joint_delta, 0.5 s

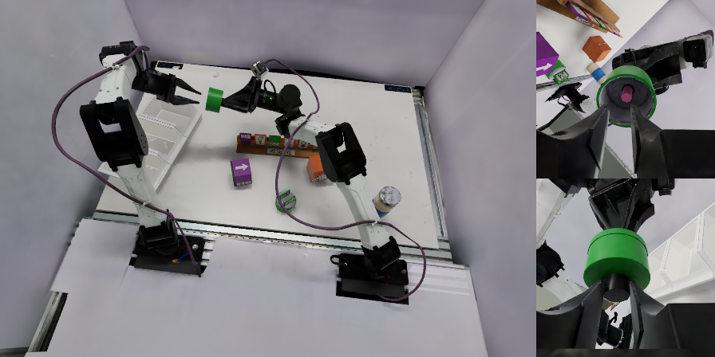R joints 36 148 111 63 -52 80, 408 183 223, -1 97 26, 50 23 -83, 25. L joints 18 115 107 -77 55 -42, 399 274 235, 29 -77 -57, 72 -22 66, 24. Camera -198 5 891, 47 3 -88, 11 -99 2

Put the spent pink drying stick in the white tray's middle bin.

R499494497499502499475 L495498493499544497501
